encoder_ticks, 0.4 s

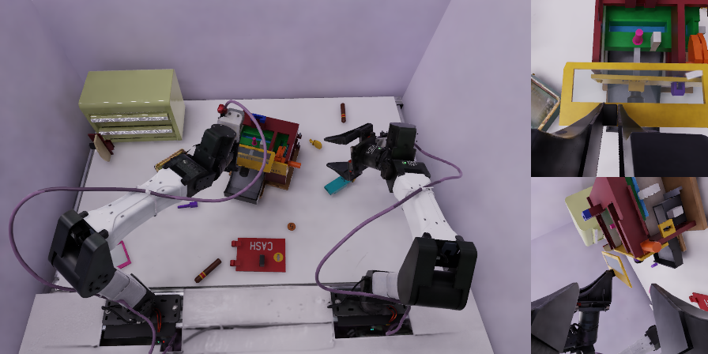R joints -8 76 55 -19 -41 72, 354 -213 223, 66 57 -49, -48 -18 -86, 75. L joints -41 89 71 -18 -21 -12, 369 62 204, 81 -23 -54, -29 -96 -3, 14. Camera -156 -6 958, 51 -3 -86, -4 -100 1
1962,2915,2672,1838,1584,2869,75,1584,3062,2859,1844,1810,1907,14

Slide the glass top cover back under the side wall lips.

1962,2915,2672,1838,1584,2869,75,1535,3045,2818,1914,1772,1884,0
